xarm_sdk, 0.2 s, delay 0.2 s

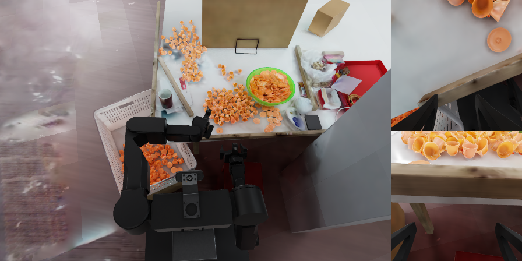R 375 -229 245, 94 0 -35, 1 -100 2, 99. L 420 -73 341, 23 -10 -97, -43 -90 -1, 46. Camera -123 -20 1371, 48 -1 -88, -5 -100 -2
right.set_servo_cartesian([374.8, -228.5, 245.2, 176.2, -69.4, 4.2])
right.set_gripper_position(844)
left.set_servo_cartesian([420.1, -72.6, 341.1, -179.4, -14.3, -25.4])
left.set_gripper_position(391)

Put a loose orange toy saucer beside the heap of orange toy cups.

left.set_servo_cartesian([447.4, -123.6, 341.2, -180.2, -11.8, -26.0])
left.set_gripper_position(400)
